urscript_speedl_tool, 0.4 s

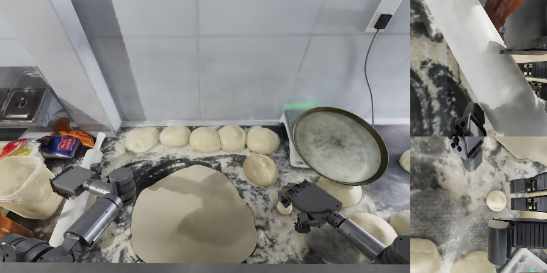R 314 696 279, 1 100 -7, -3 -7 -100, 62, tips -59 -57 143, -75 -127 142, -53 -148 141, -6 -90 63. L -509 718 390, -5 100 2, -100 -5 -8, 60, tips -57 73 136, -71 149 128, -37 150 126, -11 105 33. Base. Camera 806, -1 73 69, 100 1 0

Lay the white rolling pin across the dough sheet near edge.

speedl(in_tool([0.000, 0.000, 0.000, 0.00, 0.00, 0.00]), a=5) # right
rq_move(125) # right
set_thumb([0.000, 0.000, 0.000]) # right
set_index([0.000, 0.000, 0.000]) # right
set_middle([0.000, 0.000, 0.000]) # right
set_ring([0.000, 0.000, 0.000]) # right
speedl(in_tool([0.064, -0.038, -0.049, 0.06, 0.04, 0.03]), a=5) # left
rq_move(202) # left
set_thumb([0.000, 0.000, 0.000]) # left
set_index([0.000, 0.000, 0.000]) # left
set_middle([0.000, 0.000, 0.000]) # left
set_ring([0.000, 0.000, 0.000]) # left
set_base([0.000, 0.000, 0.000])
